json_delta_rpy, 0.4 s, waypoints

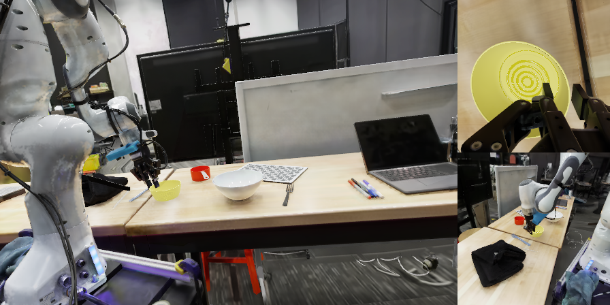R 408 61 49, -1 -26 -96, -1 96 -26, 28. Camera -378 -590 367, 90 37 -23, 35 -93 -12

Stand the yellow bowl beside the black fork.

{"arm": {"position": {"x": 3.8, "y": 5.3, "z": -7.7}, "rotation": {"roll": 1.4, "pitch": -0.9, "yaw": 0.3}, "grip": 0.00}}
